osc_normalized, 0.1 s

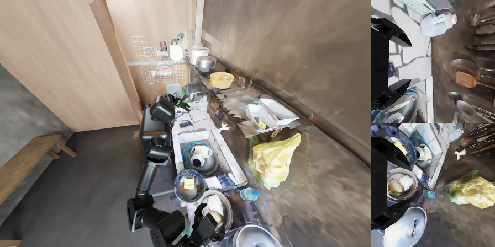R 264 -550 305, 73 39 -57, 48 -88 1, 94. L 389 508 206, 82 -17 -55, -16 -98 7, 94. Camera 100 -596 1013, 14 72 -68, 98 -19 0

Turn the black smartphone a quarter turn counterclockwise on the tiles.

[0.000, 0.000, 0.000, 0.000, 0.000, 0.000, -1.00, -0.012, -0.030, -0.090, -0.009, 0.062, 0.056, -1.00]
